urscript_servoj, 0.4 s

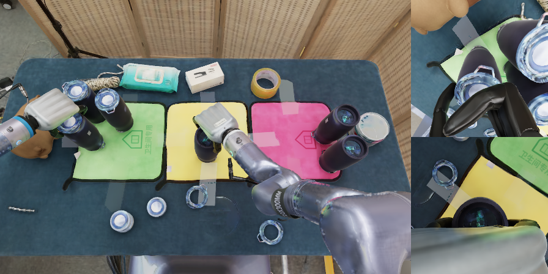R joints 101 -76 -17 -87 -22 36 -11, 490 -19 166, -15 20 -97, 81 59 0, 75, tips -10 85 130, -20 146 143, -27 81 91, -40 84 74, -56 80 64. L joints -52 -63 2 -52 115 41 -29, 523 375 170, -8 -11 -99, 83 -56 0, 74, tips 21 82 132, 34 142 144, 34 79 85, 49 83 74, 61 81 59. Camera 229 -18 865, 35 1 -94, 3 -100 0
servoj([1.7653, -1.3222, -0.2962, -1.5112, -0.3847, 0.6308, -0.1938]) # right
rq_move(69) # right
set_thumb([-0.010, 0.085, 0.130]) # right
set_index([-0.020, 0.146, 0.143]) # right
set_middle([-0.027, 0.081, 0.091]) # right
set_ring([-0.040, 0.084, 0.074]) # right
set_little([-0.056, 0.080, 0.064]) # right
servoj([-0.9062, -1.0911, 0.0378, -0.9152, 2.0053, 0.7154, -0.5122]) # left
rq_move(68) # left
set_thumb([0.021, 0.082, 0.132]) # left
set_index([0.034, 0.142, 0.144]) # left
set_middle([0.034, 0.079, 0.085]) # left
set_ring([0.049, 0.083, 0.074]) # left
set_little([0.061, 0.081, 0.059]) # left

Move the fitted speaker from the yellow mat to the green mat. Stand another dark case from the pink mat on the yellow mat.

servoj([1.7489, -1.3331, -0.2908, -1.4973, -0.4077, 0.6319, -0.1894]) # right
rq_move(46) # right
set_index([-0.020, 0.147, 0.143]) # right
servoj([-0.9000, -1.1001, 0.0308, -0.9173, 1.9919, 0.7082, -0.4929]) # left
rq_move(37) # left
set_thumb([0.021, 0.080, 0.134]) # left
set_index([0.033, 0.144, 0.144]) # left
